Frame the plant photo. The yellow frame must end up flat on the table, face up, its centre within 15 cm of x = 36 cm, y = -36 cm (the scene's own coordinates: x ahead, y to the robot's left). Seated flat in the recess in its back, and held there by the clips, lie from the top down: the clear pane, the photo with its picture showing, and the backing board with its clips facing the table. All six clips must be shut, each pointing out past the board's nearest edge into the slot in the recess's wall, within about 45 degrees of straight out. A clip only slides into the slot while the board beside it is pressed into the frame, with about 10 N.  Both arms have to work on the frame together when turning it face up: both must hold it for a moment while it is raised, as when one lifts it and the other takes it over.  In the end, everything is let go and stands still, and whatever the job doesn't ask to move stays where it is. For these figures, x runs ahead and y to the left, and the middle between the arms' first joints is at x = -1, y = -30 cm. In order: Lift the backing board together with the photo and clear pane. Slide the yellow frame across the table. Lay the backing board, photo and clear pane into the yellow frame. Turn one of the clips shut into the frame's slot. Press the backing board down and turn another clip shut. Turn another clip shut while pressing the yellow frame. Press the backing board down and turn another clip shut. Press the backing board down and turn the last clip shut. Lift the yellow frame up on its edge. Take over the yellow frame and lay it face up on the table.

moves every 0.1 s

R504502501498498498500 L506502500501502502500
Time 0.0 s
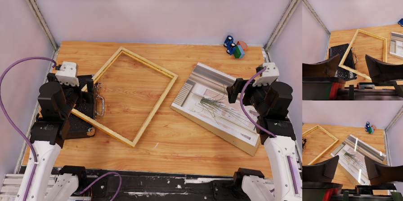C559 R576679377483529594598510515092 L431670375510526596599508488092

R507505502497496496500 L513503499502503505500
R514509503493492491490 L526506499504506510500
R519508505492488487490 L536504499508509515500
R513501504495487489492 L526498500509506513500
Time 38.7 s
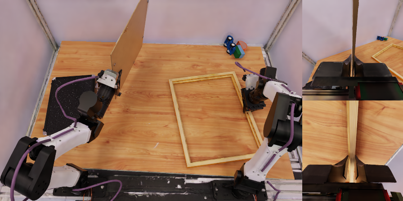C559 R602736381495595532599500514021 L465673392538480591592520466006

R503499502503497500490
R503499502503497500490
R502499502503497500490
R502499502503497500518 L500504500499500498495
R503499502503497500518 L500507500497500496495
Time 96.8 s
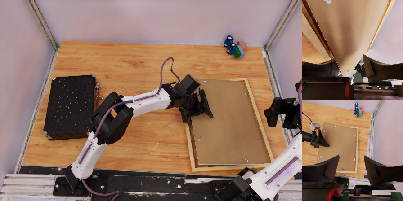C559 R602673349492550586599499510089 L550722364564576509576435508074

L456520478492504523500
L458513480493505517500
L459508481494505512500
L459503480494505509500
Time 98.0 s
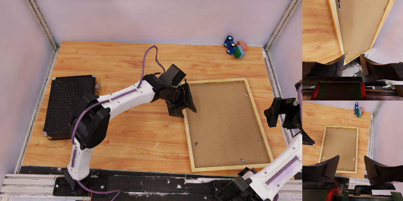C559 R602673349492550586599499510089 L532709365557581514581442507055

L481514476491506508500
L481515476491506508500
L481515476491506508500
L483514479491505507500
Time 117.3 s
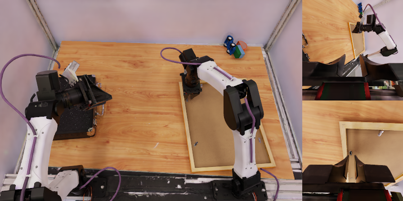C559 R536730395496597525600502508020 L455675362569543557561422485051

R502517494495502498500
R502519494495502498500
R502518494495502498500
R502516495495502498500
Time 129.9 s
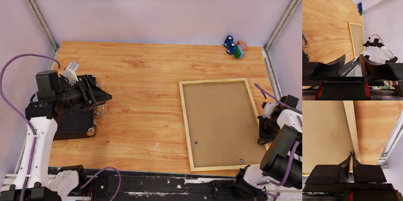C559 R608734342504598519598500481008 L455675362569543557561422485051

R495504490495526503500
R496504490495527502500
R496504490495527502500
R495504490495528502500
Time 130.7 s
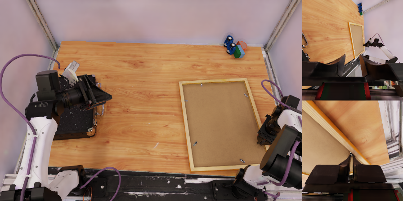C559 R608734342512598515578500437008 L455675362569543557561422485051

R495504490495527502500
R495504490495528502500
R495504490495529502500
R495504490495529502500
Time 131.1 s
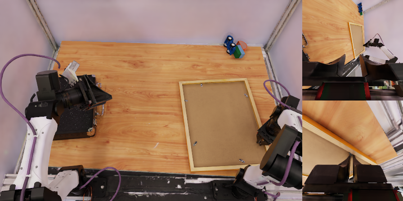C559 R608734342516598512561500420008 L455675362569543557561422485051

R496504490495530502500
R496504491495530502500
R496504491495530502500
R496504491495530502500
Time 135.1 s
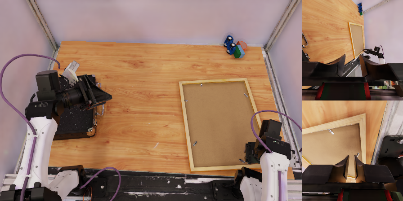C559 R590728326527594519486524404019 L455675362569543557561422485051

R501499497
R501500497
R500500496
R500500497
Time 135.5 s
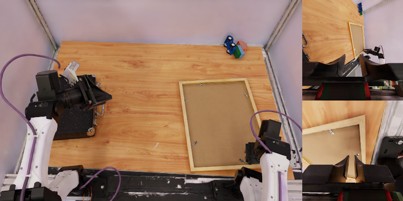C559 R591728325529594519487523404019 L455675362569543557561422485051

R499500498
hold
hold
hold
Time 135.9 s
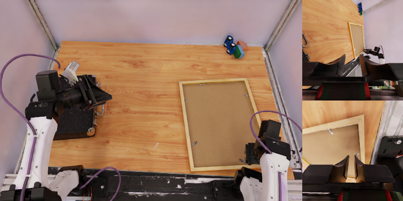C559 R591728325528594518487522403019 L455675362569543557561422485051

hold
R500502499
R500504497499501501500
R500506495499502501500
R500508494499503501500
R499509493493502503500
R499509494486502505500
R499509494480502507500
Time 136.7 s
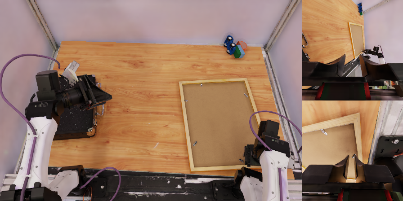C559 R590732322525596508486512402019 L455675362569543557561422485051

R500506497478502508500
R502501501483502506500
R502501502487502505500
R501502500490502504500
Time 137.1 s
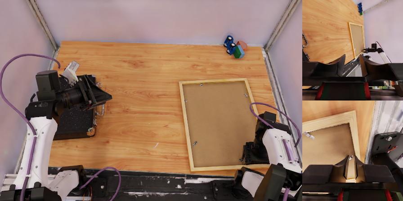C559 R589734321518598488486491401019 L455675362569543557561422485051

R500500500500500500500
R500500500500500500500
hold
hold
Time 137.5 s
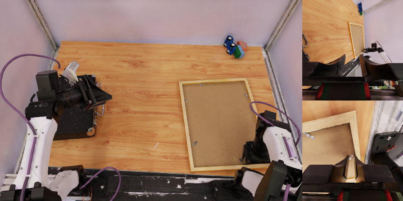C559 R589734321517598486486488402019 L455675362569543557561422485051

hold
R501502498503501499488
R501502496507502498488
R501503494509502497492
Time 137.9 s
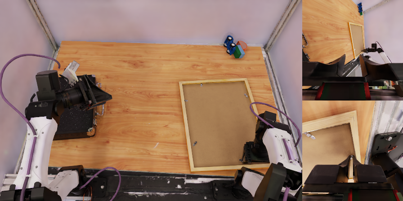C559 R589734321518598488486490401008 L455675362569543557561422485051

R501503492509502497500
R500505491504502499500
R499506490499501501500
R497508488495493502500
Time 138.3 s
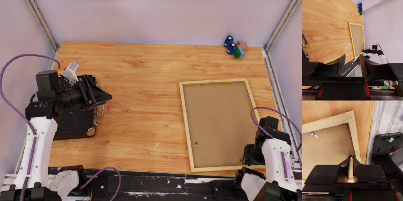C559 R590733321521598498484501401008 L455675362569543557561422485051

R496510486494485503500
R496510486494478503500
R496510486494473503500
R496510486494471503500
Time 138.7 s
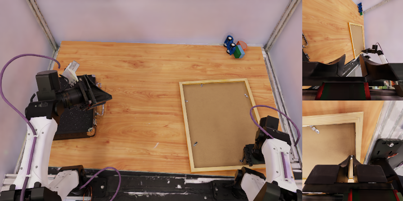C559 R589733321520598501501501400008 L455675362569543557561422485051

R496510485494471503500
R496510485494470502500
R496510485494470502500
R496510485493470502500
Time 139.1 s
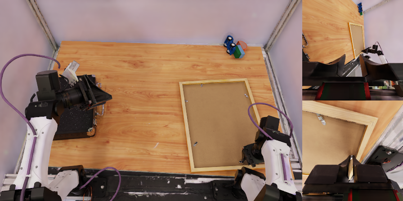C559 R589733321519598507526502403008 L455675362569543557561422485051

R496510484493469502500
R496510484493469502500
R496510484493468502500
R496511483493468502500
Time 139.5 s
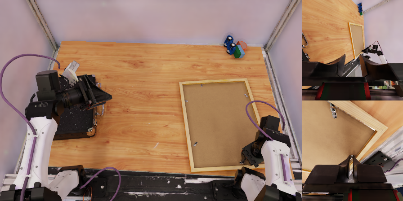C559 R589734322516598511549502413008 L455675362569543557561422485051

R496511483493468502500
R496510483493468501500
R496511483493468501500
R497511483493468501500
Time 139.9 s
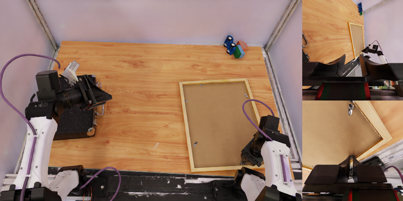C559 R588734322513598515570502429008 L455675362569543557561422485051

R497511483493468501500
R497511483493468501500
R497511483493468501500
R497511483493468501500
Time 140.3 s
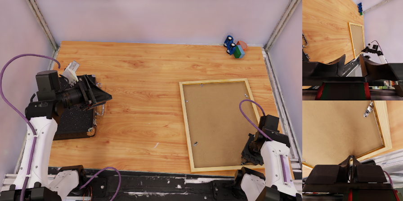C559 R588734322509598518585502447008 L455675362569543557561422485051

R497511483494468501500
R497511482494467501500
R497511483494467501500
R497511483494467500500
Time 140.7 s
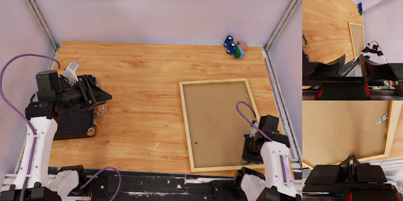C559 R587733322503598521596503471008 L455675362569543557561422485051

R498511483493468500500
R498511483493468500500
R498511483494468501500
R498510483494468501500
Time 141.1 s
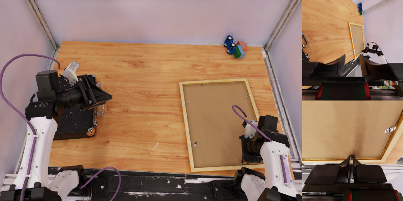C559 R587734322497598521600503501008 L455675362569543557561422485051

R498510483494468501500
R499510484494476500500
R499510484493483500500
R501507489495490499507
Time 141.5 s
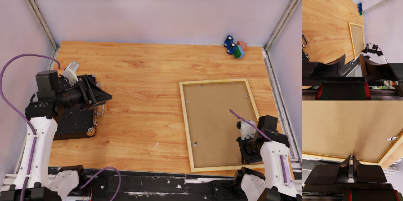C559 R586733322493598521598503519008 L455675362569543557561422485051

R503504494497493498507
R504501498499495497506
R506498501500495496500
R502493503501496498500
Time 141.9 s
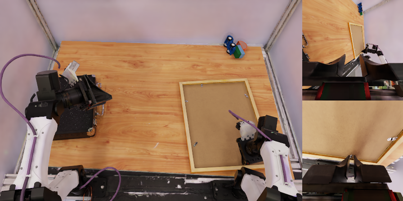C559 R587734321494598519598501522015 L455675362569543557561422485051

R501489502501497499500
R496482504
R491477507502499500500
R477479512502504501500
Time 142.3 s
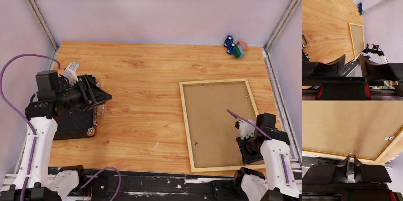C559 R587730321496598518597499525015 L455675362569543557561422485051

R465483516503511503500
R462488516503515504500
R459491518503521505505
R458492521504525504505
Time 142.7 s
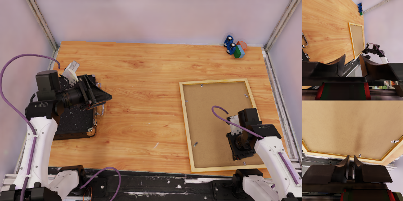C559 R577728324496598518598500521016 L455675362569543557561422485051

R457493525505525504500
R455492529507527505500
R454492532509528506500
R453492531509527506500
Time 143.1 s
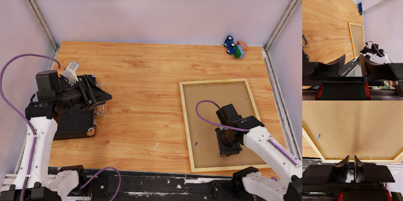C559 R564728328500599516600500502019 L455675362569543557561422485051

R451492532509526506500
R451492531508526506500
R454492529508524507500
R464493524508519507500
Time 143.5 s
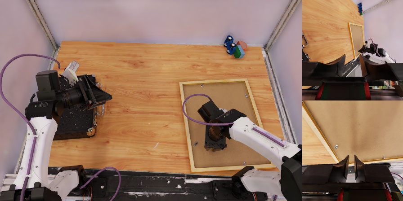C559 R553728333503598519599500485019 L455675362569543557561422485051

R469494521507517506500
R473495519506514505500
R472496519505512505500
R474496518505510505500
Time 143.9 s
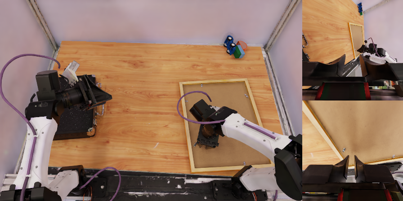C559 R546729337505598520596502471019 L455675362569543557561422485051

R478496516505508505500
R480495515505507505500
R482494513505506505500
R484497512505504504500
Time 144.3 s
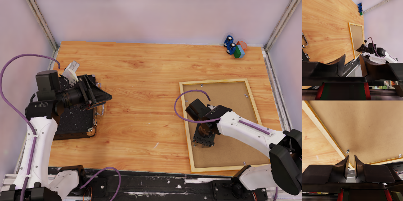C559 R543729338505598521594503466019 L455675362569543557561422485051

R486500511505503504500
R488502510504502504500
R490501510504501504500
R492500508503501503500
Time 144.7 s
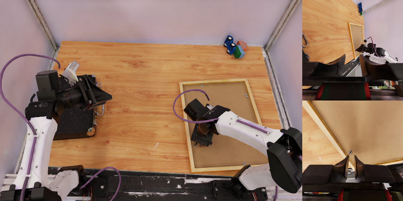C559 R542730340504597523593505464019 L455675362569543557561422485051

R493499506503500503500
R494499505502500502500
R494499505502500502500
R495499504
